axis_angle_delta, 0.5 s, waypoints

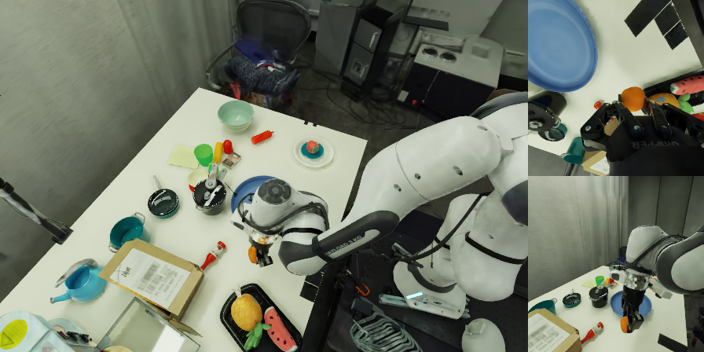R 492 193 120, 9 11 -99, -72 69 1, 46. Camera 349 433 955, 25 -51 -83, -90 -44 0

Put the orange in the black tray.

position: -4.3 5.7 0.7; rotation: 0.23 -0.33 0.91 5.6; gripper: 0.6
